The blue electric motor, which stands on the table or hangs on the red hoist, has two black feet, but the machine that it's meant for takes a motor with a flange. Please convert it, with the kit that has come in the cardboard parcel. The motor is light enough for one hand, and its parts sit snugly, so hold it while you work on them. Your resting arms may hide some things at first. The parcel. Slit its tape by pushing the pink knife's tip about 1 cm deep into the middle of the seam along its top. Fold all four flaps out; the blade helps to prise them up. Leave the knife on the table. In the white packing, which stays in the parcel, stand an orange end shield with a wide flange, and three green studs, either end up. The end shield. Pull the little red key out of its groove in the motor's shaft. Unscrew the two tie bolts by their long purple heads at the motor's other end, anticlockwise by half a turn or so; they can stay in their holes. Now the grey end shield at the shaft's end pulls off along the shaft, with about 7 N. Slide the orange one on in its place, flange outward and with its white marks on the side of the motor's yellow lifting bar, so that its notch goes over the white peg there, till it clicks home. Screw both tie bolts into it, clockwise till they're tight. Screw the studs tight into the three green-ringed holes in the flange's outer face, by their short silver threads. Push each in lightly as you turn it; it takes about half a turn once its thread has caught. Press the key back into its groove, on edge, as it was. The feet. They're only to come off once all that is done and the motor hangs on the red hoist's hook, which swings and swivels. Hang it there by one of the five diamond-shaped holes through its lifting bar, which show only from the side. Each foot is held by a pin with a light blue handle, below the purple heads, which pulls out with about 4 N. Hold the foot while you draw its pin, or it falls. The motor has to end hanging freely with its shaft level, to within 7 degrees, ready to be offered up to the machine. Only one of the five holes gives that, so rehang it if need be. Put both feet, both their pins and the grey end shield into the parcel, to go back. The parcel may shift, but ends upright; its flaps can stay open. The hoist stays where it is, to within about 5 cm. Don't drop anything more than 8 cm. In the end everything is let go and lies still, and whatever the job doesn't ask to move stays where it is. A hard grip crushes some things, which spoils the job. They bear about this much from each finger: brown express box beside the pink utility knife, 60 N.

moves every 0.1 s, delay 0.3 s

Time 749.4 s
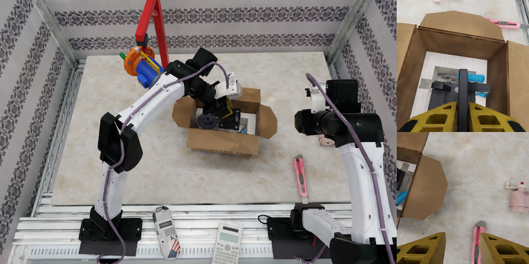C561 R574673357495582558600500509028 L522691374570570490497488401007

L497511496497499504500
L498509497497499503500
L498505499
L498504499
L499503499
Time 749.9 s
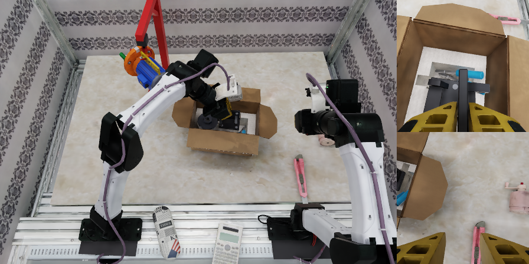C561 R574673357495581558600500509028 L522693374568572489498487401007

L499502499
L499502500
hold
hold
hold
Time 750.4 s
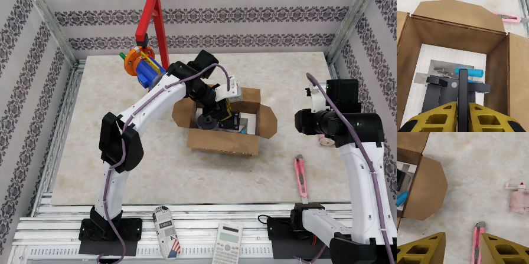C561 R574673357495581558600500509028 L522694373567573488498486401007

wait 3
L501506500
L501512499
L502519500
L505518502503501498500
L508509505505501496500
L509504506507501495500
L510501507507501495500
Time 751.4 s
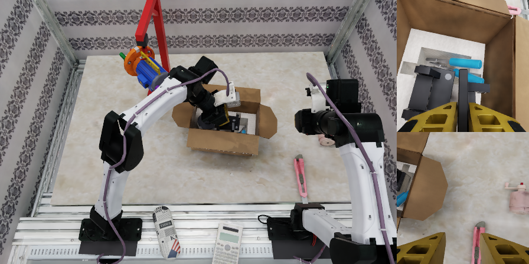C561 R574673357495581558600500509028 L520701371564575484500480402007

L509501505506501495500
L509496506506501495500
L508496505506501496500
L507497504505501496500
L506500504505500497500
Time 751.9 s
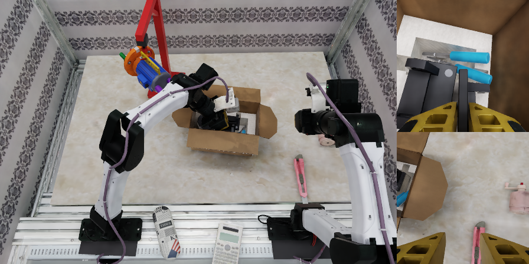C561 R574673357495581558600500509028 L520707371564575484499480402007

L505502503504500497500
L503504502504500498500
L502504502504500500514
L501504502503500501512
L502501502503500500507
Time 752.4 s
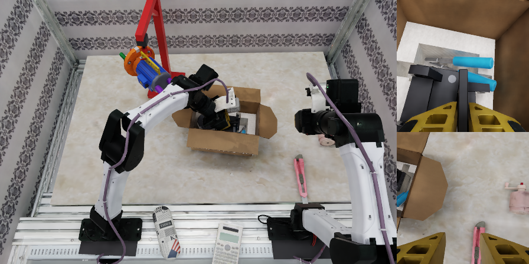C561 R574673357495581558600500509028 L522708372567573486498482402007

L503498503504500499500
L503498503504500499500
L503498503504500499500
L502498502503500500500
L501498501
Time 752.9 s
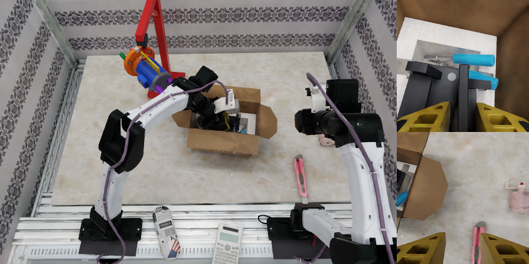C561 R574673357495581558600500509028 L521709372567573486499482402019

L501498501
L500498500
L500498500
L499498500
L499498500
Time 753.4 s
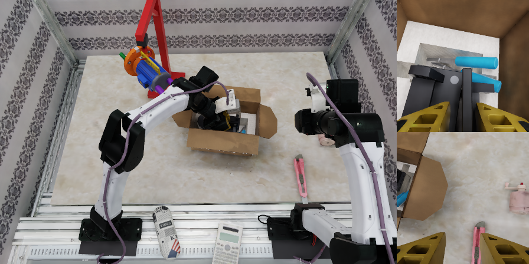C561 R574673357495581558600500509028 L522709373567573487498484401019

hold
L499498500
hold
hold
hold
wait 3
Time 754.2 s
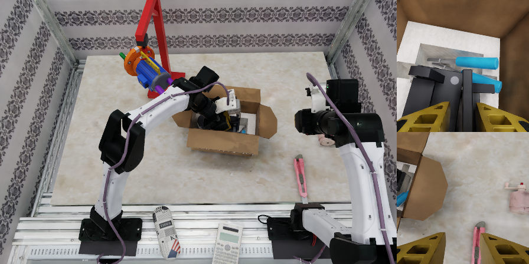C561 R574673357495581558600500509028 L522709373567573488499485401019

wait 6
L499494500
L499490500
L498479501
L498469501
L497458501502499497500
L497454499503497495500
L490454494504491493500
L485452492506486491500
L475456490508480489500
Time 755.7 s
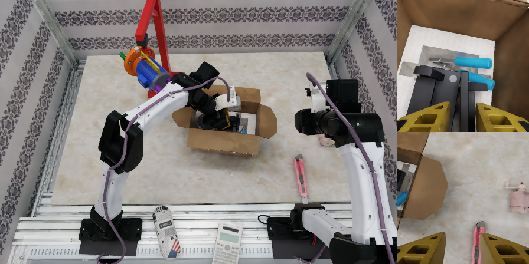C561 R574673357495581558600500509028 L521704372565575488500485401019

L472458495510477487500
L471463500511477486500
L471465506511478486500
L474469509511481487500
L472471509510482488500
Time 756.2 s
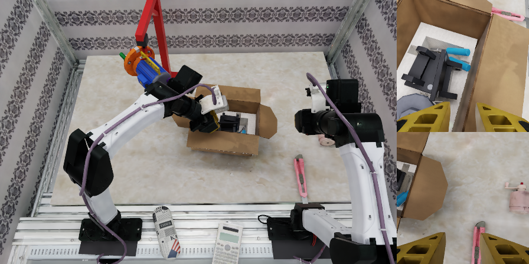C561 R574673357495581558600500509028 L510691363569572505517490402019

L470472508510483488500
L467472506510483489500
L477476507509488490500
L477476508509488491505
L473479508509488491505
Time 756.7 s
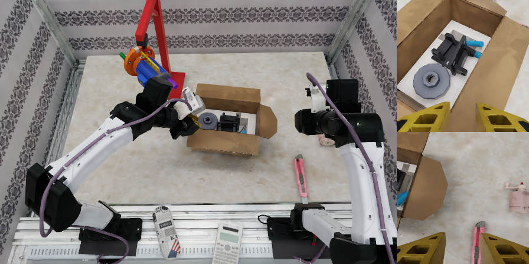C561 R574673357495581558600500509028 L494684360571564528539497408019

L465480506508486491500
L472478506508489491500
L473477506509490491500
L470481506509489492500
L464482505508488491500
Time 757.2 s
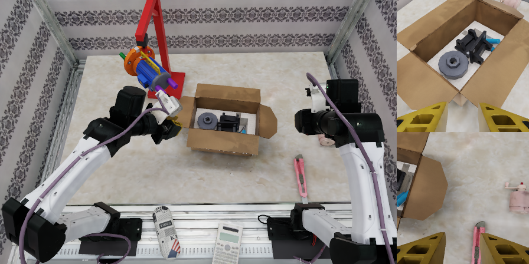C561 R574673357495581558600500509028 L482680359569559542553499415023

L473481504508491492500
L473480505508492492506
L472483504508493492506
L465484504508491491500
L476485502507495492500
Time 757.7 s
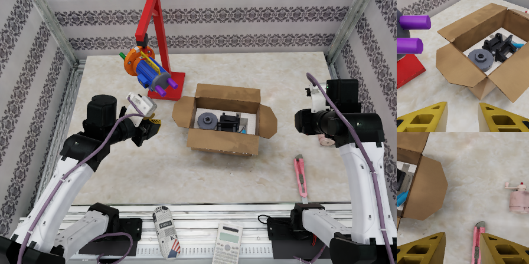C561 R574673357495581558600500509028 L465675359562550561569503427025

L478484504508497492500
L475485506508496492500
L468485508509493492500
L479483507510497494500
L485481508512499494500
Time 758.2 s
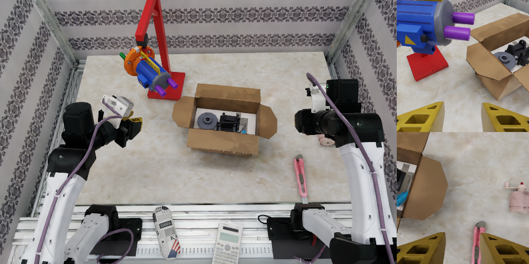C561 R574673357495581558600500509028 L450673360553543573581502441029

L487481511512500495500
L485482512511499495500
L487481511511499496500
L491482510510500496500
L494485509509501496500
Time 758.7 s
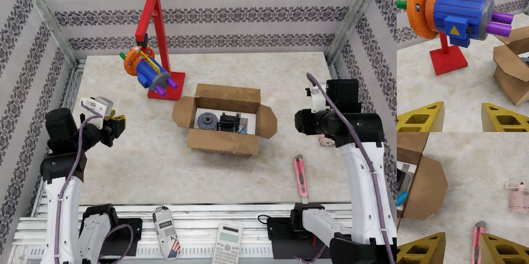C561 R574673357495581558600500509028 L437673362544538581588499453029

L496485509509502497500
L496485509508502497500
L496485509508502497500
L496486509508501497500
L496487510508501497500
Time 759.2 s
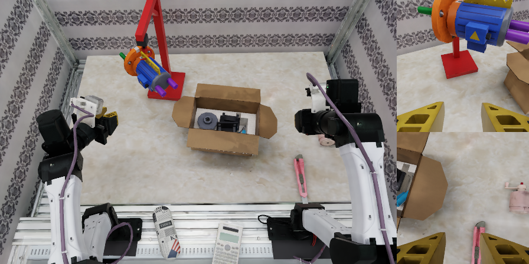C561 R574673357495581558600500509028 L432671364540533586591499458029

L498488509507502498500
L500488508506503498500
L502488507506504498500
L502488506506504499500
L502488506506504499500
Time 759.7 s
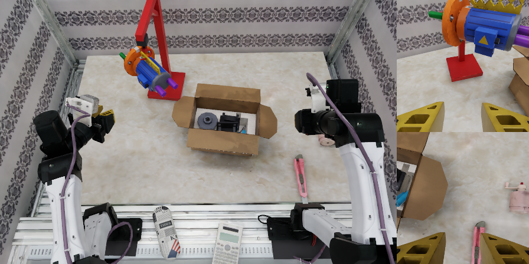C561 R574673357495581558600500509028 L430671365537530588592499462029

L503489506505504499500
L503489505505503499500
L502491503504502499500
L501492502504501500500
L500495501
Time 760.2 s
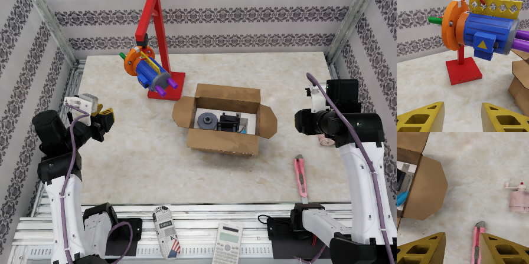C561 R574673357495581558600500509028 L430669365538528588592499460029

L500497500
hold
hold
hold
hold
